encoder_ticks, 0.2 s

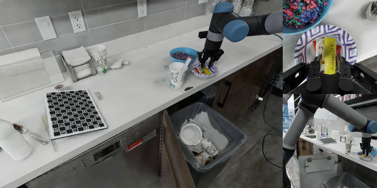R joints -206 -61 86 -121 -90 -4, 672 -181 58, 9 -4 -100, -38 -92 0, 33. Camera 179 514 524, 67 -38 -64, -52 -85 -5
-299,1349,3031,675,1027,2005,33

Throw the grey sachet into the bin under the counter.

-299,1336,3022,693,1027,2004,33
